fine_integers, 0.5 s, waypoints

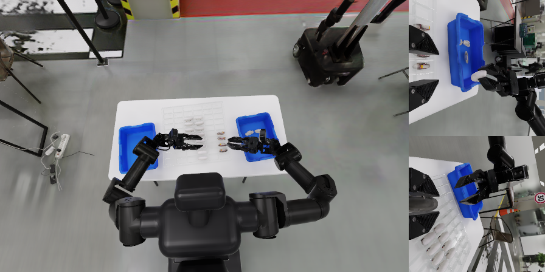R 396 -182 222, 24 94 -24, 94 -29 -19, 22. L 411 -16 202, 2 -94 -35, -100 -2 -1, 37. Camera 6 -22 1328, 37 -2 -93, -5 -100 0
39620,-18173,22207,-16732,-10486,-11208,2212,41116,-1636,20208,14824,-14558,10404,3714

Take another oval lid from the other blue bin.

38856,-13132,23207,-13706,-10893,-12027,1150,38954,-5038,20708,12865,-12557,11837,3704
